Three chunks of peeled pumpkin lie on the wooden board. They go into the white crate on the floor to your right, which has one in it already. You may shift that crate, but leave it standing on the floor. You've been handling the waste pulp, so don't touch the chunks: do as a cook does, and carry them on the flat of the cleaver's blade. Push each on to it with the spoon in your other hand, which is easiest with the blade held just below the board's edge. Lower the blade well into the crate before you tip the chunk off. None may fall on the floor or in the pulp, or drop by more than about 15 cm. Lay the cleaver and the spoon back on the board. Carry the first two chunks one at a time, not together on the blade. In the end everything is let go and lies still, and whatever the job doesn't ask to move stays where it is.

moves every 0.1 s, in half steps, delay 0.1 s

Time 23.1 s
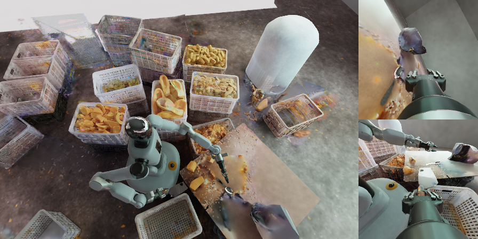C560 R477930311570562535546497411029e346852318 L609912320526520406463412471041e514880441

R446550564496486518490 L499536512546520478500
R453544556497488516490 L482536521548516478500
R458540551495490514490e498468476 L474536526550512478500
R477522534497494508490e500474472 L464532523548510478500e515454539
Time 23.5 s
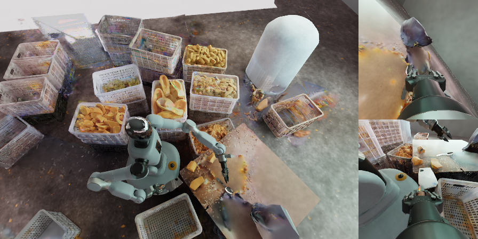C560 R467940322559572537554499416029e345845316 L609920325520549415446433449041e521867440

R488506519 L460530519546512478500e517448532
R500500504 L460536525550514478500
L460536527550512478500
L462534525550510478500
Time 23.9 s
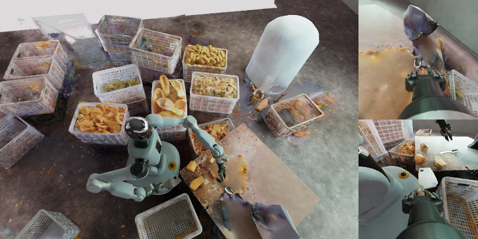C560 R465942325556573538555500417029e345842313 L603928331524572435434463434041e524859445

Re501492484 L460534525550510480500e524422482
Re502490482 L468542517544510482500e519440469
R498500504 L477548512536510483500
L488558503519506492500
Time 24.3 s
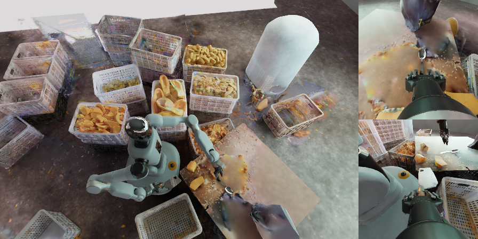C560 R465942325556573538556500417029e345841311 L598936337533585459428494431041e527848442

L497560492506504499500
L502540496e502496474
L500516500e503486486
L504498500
